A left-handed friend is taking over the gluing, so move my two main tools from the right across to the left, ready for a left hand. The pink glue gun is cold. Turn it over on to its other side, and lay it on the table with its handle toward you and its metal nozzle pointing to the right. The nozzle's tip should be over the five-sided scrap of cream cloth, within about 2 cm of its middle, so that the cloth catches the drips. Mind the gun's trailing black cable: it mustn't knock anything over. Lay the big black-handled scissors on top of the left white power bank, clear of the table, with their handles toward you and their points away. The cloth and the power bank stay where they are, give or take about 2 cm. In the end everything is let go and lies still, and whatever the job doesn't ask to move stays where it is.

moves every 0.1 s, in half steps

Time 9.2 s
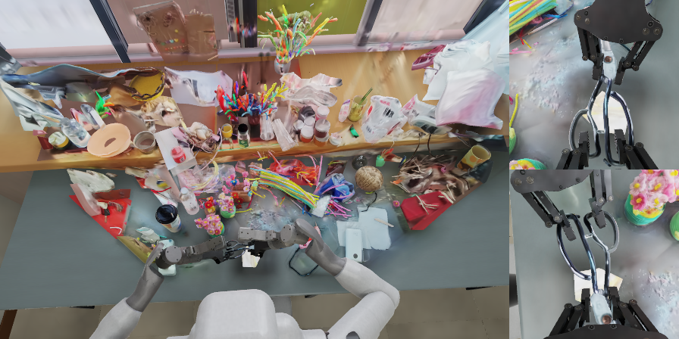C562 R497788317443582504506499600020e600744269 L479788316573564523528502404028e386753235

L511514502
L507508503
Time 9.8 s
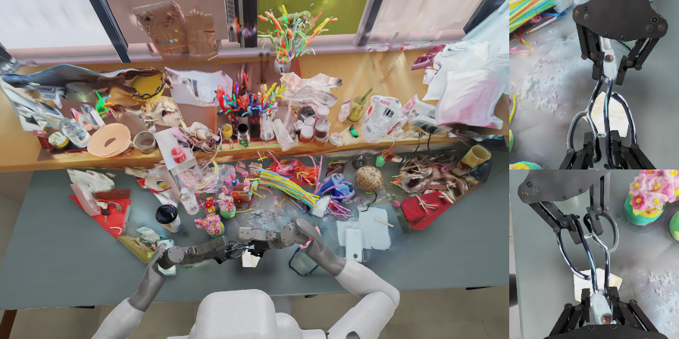C562 R497788317443582504506499600020e600744269 L480790316574564523529502404019e387754235

L502498500500500500482
hold
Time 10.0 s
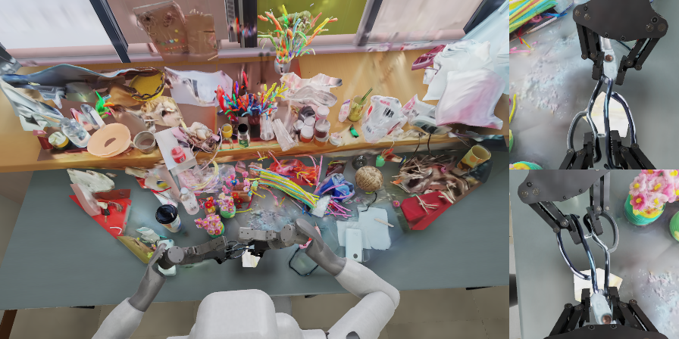C562 R497788317443582504506499600020e600744269 L480790316574564523529502404019e387754235

hold
hold
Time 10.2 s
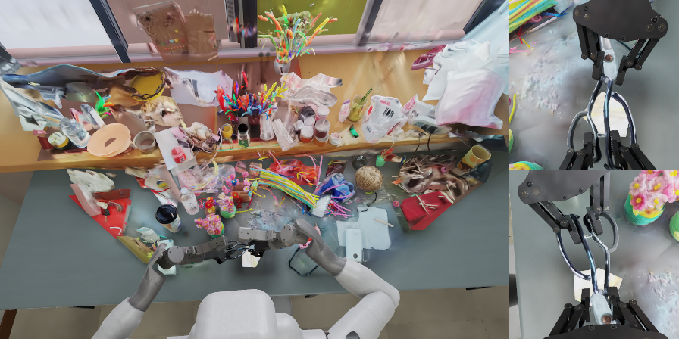C562 R497788317443582504506499600020e600744269 L480790316573564523529502404019e387754235

hold
R498500499498500500521
R498500499498500500521
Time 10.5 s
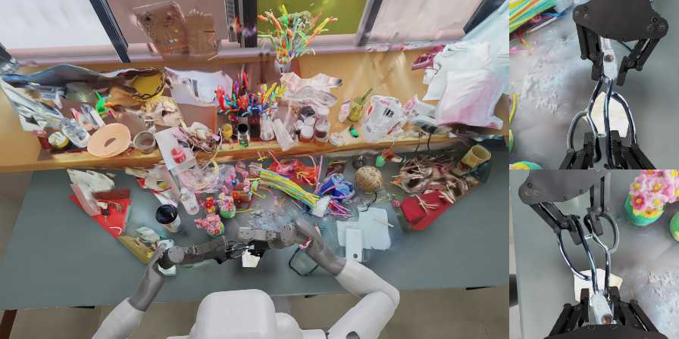C562 R497788317442582504505499600029e600744269 L480790316574564523529502404019e387754235

R500500500500500500518
R502502501
